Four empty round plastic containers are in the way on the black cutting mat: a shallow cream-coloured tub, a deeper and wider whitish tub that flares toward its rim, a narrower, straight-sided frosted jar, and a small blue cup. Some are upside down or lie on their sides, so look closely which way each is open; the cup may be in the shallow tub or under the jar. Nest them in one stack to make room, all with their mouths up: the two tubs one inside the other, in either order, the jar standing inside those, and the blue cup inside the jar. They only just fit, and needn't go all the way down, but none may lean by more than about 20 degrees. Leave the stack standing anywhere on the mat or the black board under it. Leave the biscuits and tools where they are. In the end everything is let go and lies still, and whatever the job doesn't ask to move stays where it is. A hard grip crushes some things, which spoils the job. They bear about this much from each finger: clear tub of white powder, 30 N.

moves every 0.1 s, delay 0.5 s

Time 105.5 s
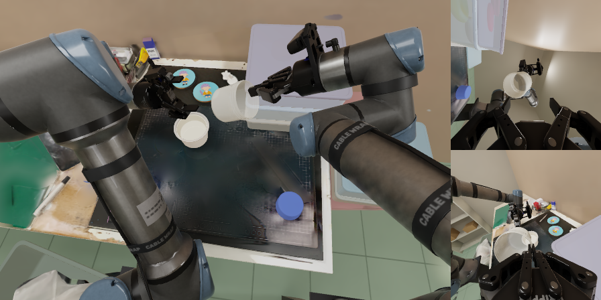C562 R508625353423559522546529584004 L473624354589467468474407526088

R447538519488499459496 L454492512504502510500
R459529514491499469496 L472496507502502506500
R473518509495499480496 L485498504501501503500
R484510505497499488496 L493500502
R491505503499500494496 L496501501
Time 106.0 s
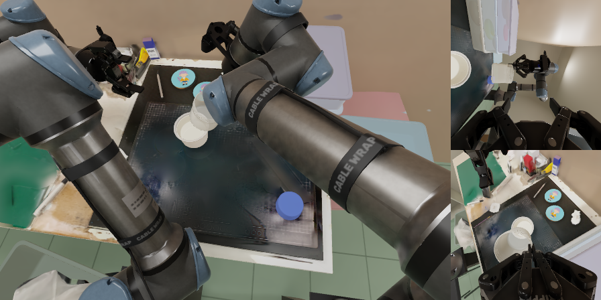C562 R487642362466594506558516580004 L441617363592492461499401516088

R496502502499500497496 L498501500
R498501501
hold
hold
hold
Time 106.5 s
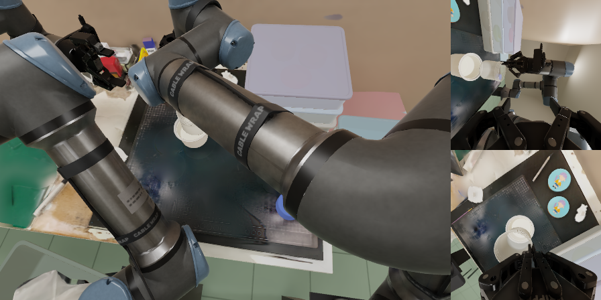C562 R476650366496600497560505580004 L433615365591500460506401513088

hold
hold
hold
R494504504
R488509508
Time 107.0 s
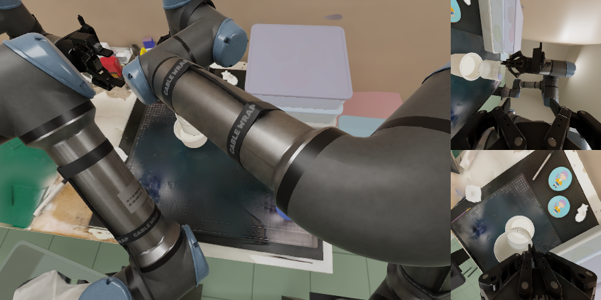C562 R475651367498600496561504579004 L432615365591500459506401513088

R485516511
R483523512
R487528509
R491531506
R495533503
R497535501
R499530500
R500525500
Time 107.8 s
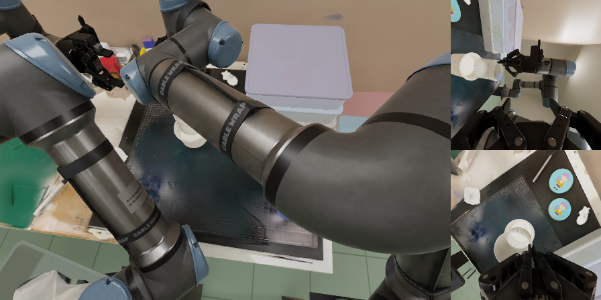C562 R472654369498600496561504579004 L432615365591500459506401513088

R500518500
R500512500
R500507500500500500514
R500504499500500500512
R500503499500500500512
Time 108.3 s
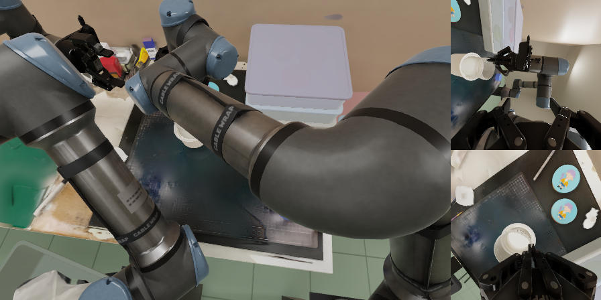C562 R470663370498600497561504579004 L432615365591500459506401513088

R501502499500500500512
hold
hold
hold
hold
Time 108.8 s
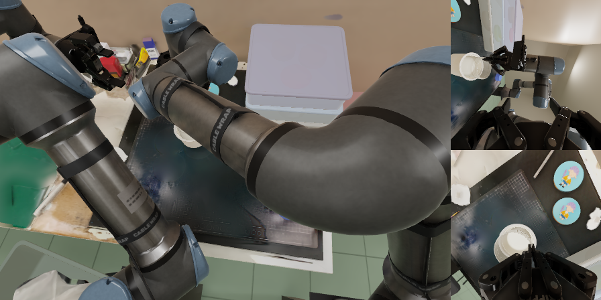C562 R470667370498600497561504579009 L432615365591500459506401513088

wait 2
R500489501
R500479501
R503468497500501500540
R506459494500501500540
R519465479500504500540
R532473466500507500540
R549483448501510500540
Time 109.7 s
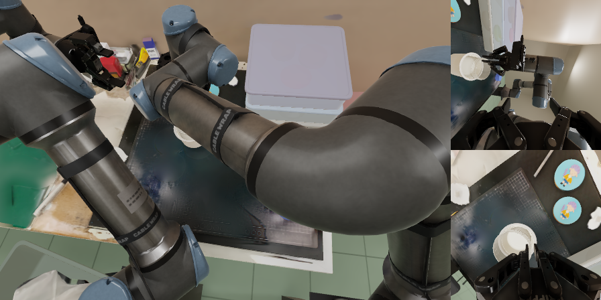C562 R470667370498600496561504579016 L432615365591500459506401513088

R561491435501513499540
R570495426501515499531
R576498420501516499531
R578500417501516499519
R580501415501517499505
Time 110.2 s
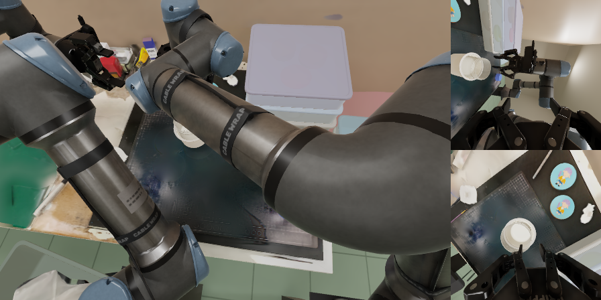C562 R474657366498600497563504578050 L432615365591500459506401513088

R580501415501517499500
R580501415501517499500
R580503415501517499500
R580505415501517499500
R577519419501516499500
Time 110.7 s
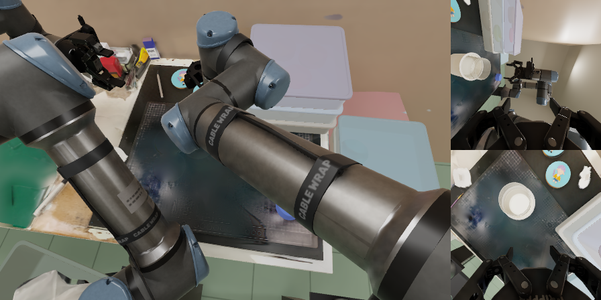C562 R494655344498600498574503567087 L432615365591500459506401513088

R573532422501515499500
R564548432501513499500
R556558441501512499500
R542554455501509499500
R532546467500507499500
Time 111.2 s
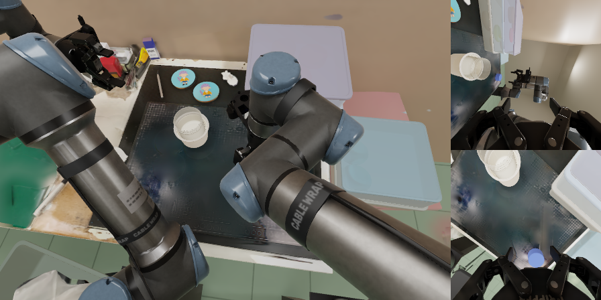C562 R518656318499600499585502553087 L432615365591500459506401513088

R520531479500504500500
R512519488
R506510494
R503505497
R502502499
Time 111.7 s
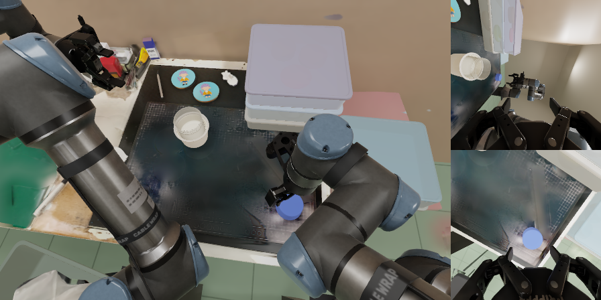C562 R536669298500600500591500541087 L432615365591500459506401513088

hold
hold
hold
hold
hold
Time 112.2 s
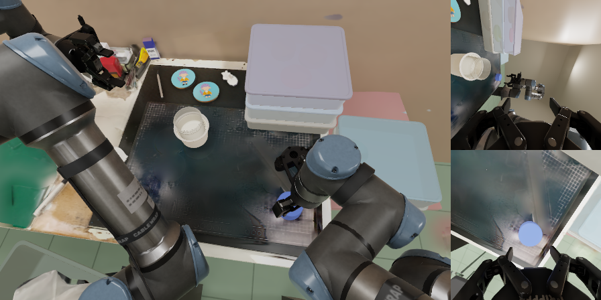C562 R540675294500600500592500539087 L432615365591500459506401513088

R496506506
R494513512
R492524516
R492533518
R493534514
R496534509
R498526505
R500518502
R500511500500500499463
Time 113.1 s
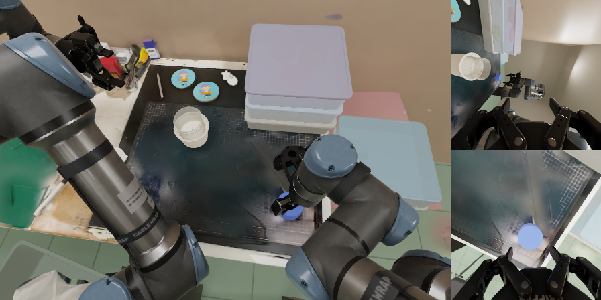C562 R539678296500600500592500539087 L432615365591500459506401513088

R501506500500500499463
R500504500500500499463
R500502500
R500501499500500500476
R501498498500500500478
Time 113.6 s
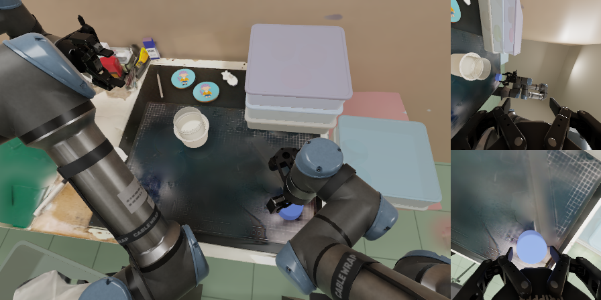C562 R538686299500600500592500539087 L432615365591500459506401513088

R501498498500500500478
R501498498500500500478
R501498499
hold
hold
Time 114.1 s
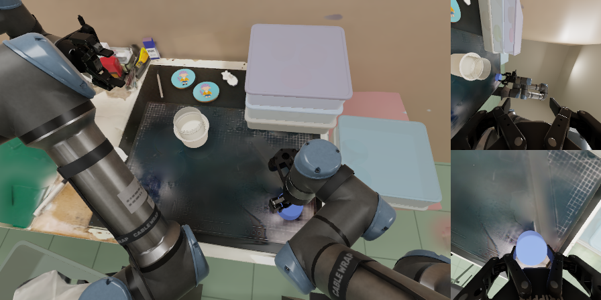C562 R538687299500600500592500539072 L432615365591500459506401513088

hold
hold
hold
R500490500 L509501498499501499460
R499480500 L518501496499501498460
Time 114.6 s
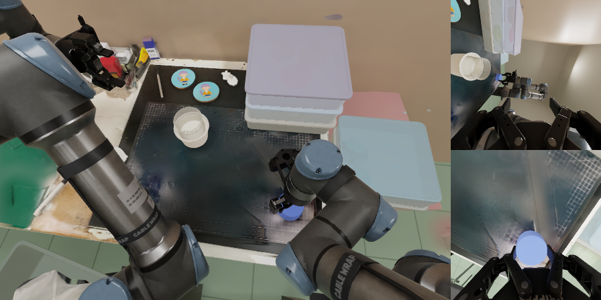C562 R538687299500600500592500539072 L432615365591500459506401513088

R496460505502500503490 L542503490498503496460
R493443509503500506490 L563503484497504493490
R482431524509500517490 L583504479497505491460
R472425537515500527490 L596504475496506489461
R462420551520500537490 L604505472496506489475
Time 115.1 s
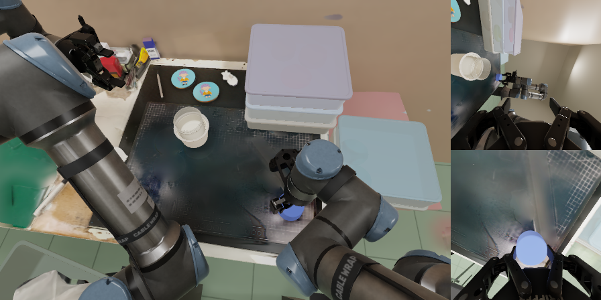C562 R539686299500600500592500539072 L433616365591499459505401514088

R454417561524500544490 L608505471495506488479
R450414567527500548490 L602501469496505490482
R449412570528500550490 L595496468497504492493
R449411571529500550490 L575493471498503495500
R450411571529500551490 L558491475499502497500
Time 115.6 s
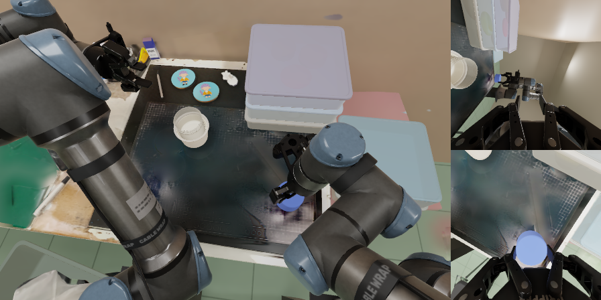C562 R535670303488599506592508539072 L452617361589491456499401517046

R453415566528500548490 L537493483
R456420562527500546490 L522495489
R465436549522499537490 L512497494
R473450537517499529490 L506498497
R483468523511499519490 L503498499
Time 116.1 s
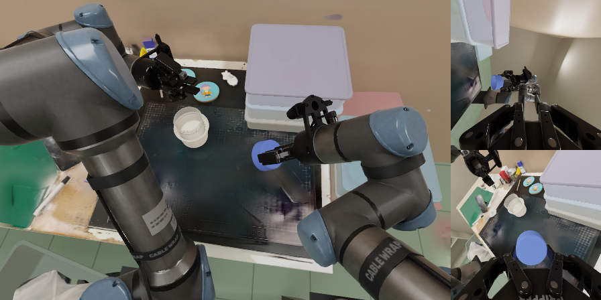C562 R519645324444577531580540545072 L481617352585481452490403521026

R491482513507499512490 L501499499
R495491507503500506490
R498496504502500503490
R499498502
hold
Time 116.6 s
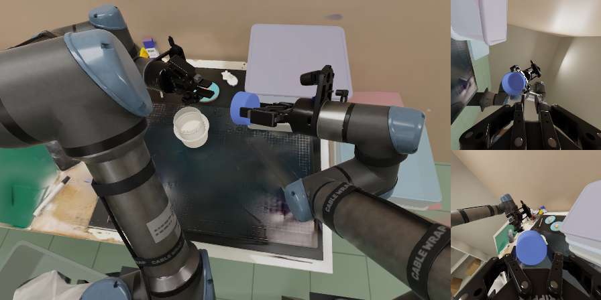C562 R507623341419536546558557558072 L488616348585480451489403521026

hold
hold
hold
hold
L509498504
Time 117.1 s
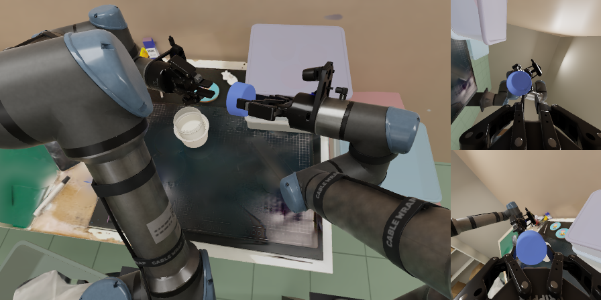C562 R505620344416528547554559561072 L488615348585480451489403521026

L519496507
L531494507
L539492504
L538492499
L535492495
L525493494
L517495494
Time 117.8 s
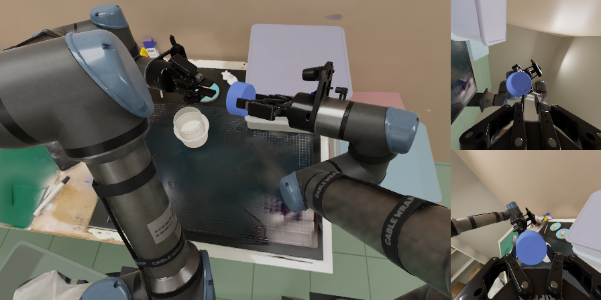C562 R505620344416528547553559561072 L490615349585480451489403521026

L511497496500500501474
L506498498500500501474
L504499499500500501474
L502499499
L502500499500500500482
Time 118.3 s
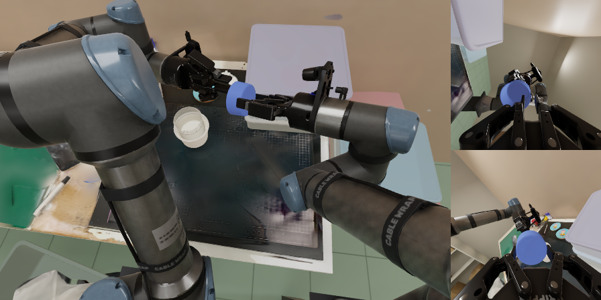C562 R505620344416528547554559561072 L500613348585480451489403521026

hold
hold
hold
R500501500499500500516
R500501500499500500516
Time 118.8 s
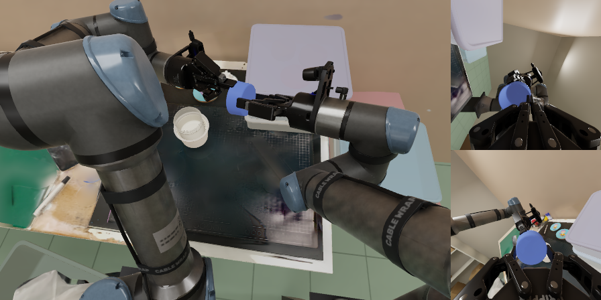C562 R505619344416527547553559561072 L502612348585481451490403521004

R506499497499500500516
R511497494499500500516
R524492487500500500510 L497504501502499505497
R534489481 L494508502504498510497
R534489481 L485519505510497524497
R531490482 L478529507515495536497
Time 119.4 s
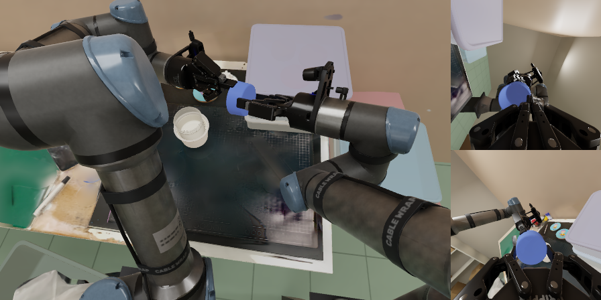C562 R505620344416528547554559561074 L502612348585481451490403521004

R522493487 L471538510519494548497
R514495492 L466543513523492555497
R507497495 L462546515525491560497
R503499498 L459547517526490562497
L457548518527490563497
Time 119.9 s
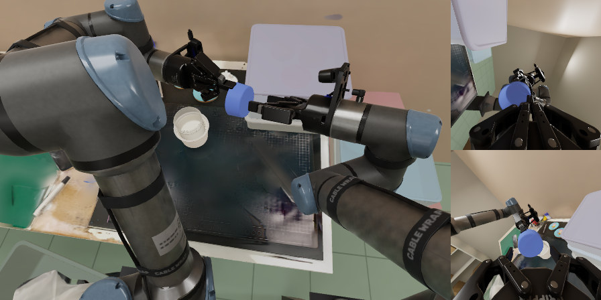C562 R512617340416528547554559560088 L501614348587490451498402517004

L456547519527489564497
L456546519528490564497
L455545519528490563497
L458541518527490559497
L460537517525491555497
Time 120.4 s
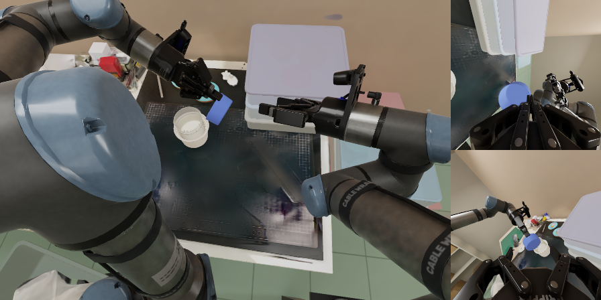C562 R517616337416528547554559560087 L491627350578549460551414496004

L468529514521493544497
L475521511516494535497
L484513507511496523497
L491507504507497514497
L495504502504499507497
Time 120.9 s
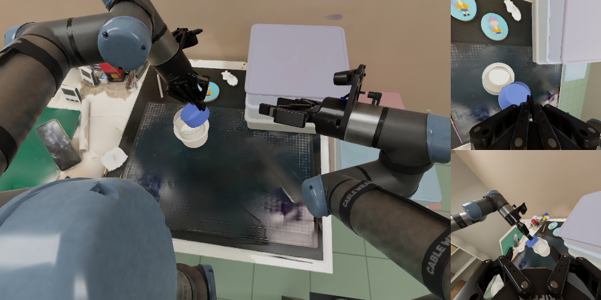C562 R517616337416528547554559560087 L479643354531594486593467484004

L498502501502499503497
hold
hold
hold
hold
